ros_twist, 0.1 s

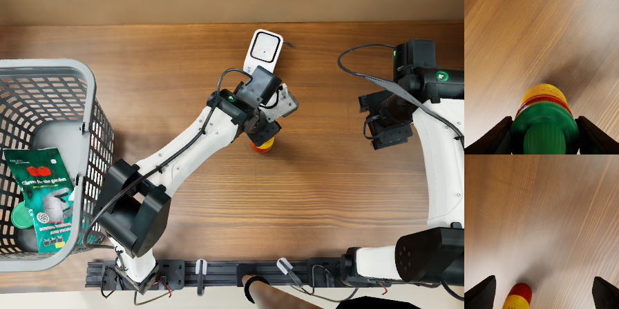R 311 -277 220, 16 -2 -99, -96 -24 -16, 74. L 347 -53 144, 24 -38 -89, -85 -52 -1, 40. Camera 27 34 908, 31 0 -95, -1 -100 0

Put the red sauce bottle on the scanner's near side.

right_twist: {linear: {x: 0.000, y: 0.000, z: 0.000}, angular: {x: 0.00, y: 0.00, z: 0.00}}
right_gripper: {position: 0.073}
left_twist: {linear: {x: -0.010, y: -0.010, z: -0.004}, angular: {x: -0.03, y: 0.04, z: -0.04}}
left_gripper: {position: 0.080}
